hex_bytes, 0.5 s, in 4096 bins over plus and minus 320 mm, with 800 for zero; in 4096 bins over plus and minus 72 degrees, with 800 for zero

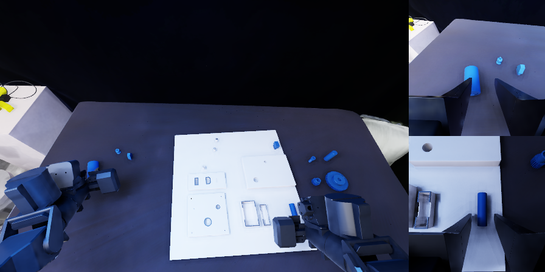R 252 525 70, -2 88 47, 100 -1 5, 33. L -338 479 189, -20 59 79, 98 5 21, 34. Camera 548, -1 84 55, 100 1 0

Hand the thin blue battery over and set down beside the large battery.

80B7FC7E87FD8037FFFFF8008008008008008009DC
